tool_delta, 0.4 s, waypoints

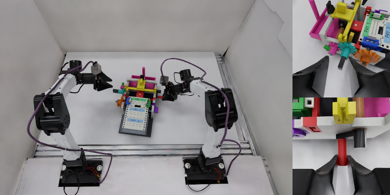R 100 882 548, -81 58 11, 14 1 99, 15. L -196 773 574, 95 24 20, 21 1 -98, 37. Camera 946, 0 85 53, 100 0 0

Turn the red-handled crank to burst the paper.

R516494488500500499485 L501500500500499500501
